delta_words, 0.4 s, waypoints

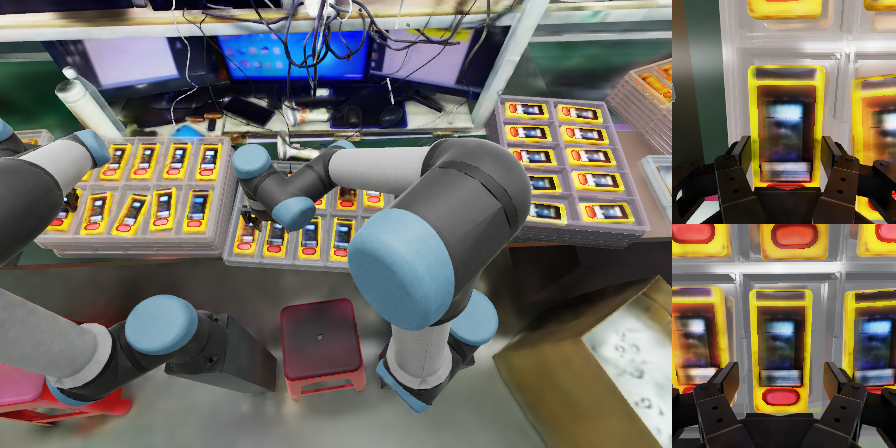R -171 850 448, 1 100 0, 100 -1 -7, 68. L -736 801 489, -17 98 0, 98 17 1, 55. Camera 925, 0 88 48, 100 0 0

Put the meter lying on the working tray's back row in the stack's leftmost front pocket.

R away 1 tipaway 0 close 1 L down 7 tipaway 0 open 14
